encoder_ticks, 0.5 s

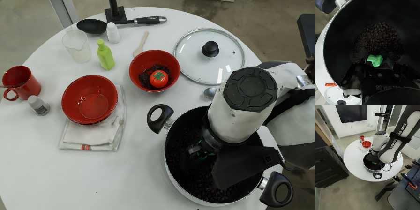R joints 13 43 0 -131 -12 174 88, 468 117 43, 0 0 -100, 90 45 0, 78. Camera 580 302 667, 5 -46 -89, -100 -7 -2
2190,2542,2045,554,1912,4032,3051,78

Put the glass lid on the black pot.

2171,2430,2065,501,1917,3973,3041,78
